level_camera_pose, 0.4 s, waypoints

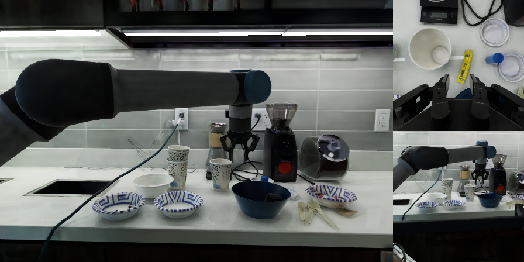R 149 173 774, 4 96 27, 100 -2 -7, 36. Camera 319, 0 10 99, 100 0 0
R537543443504596527600498493036

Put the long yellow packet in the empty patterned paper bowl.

R542544441505597525599499485035
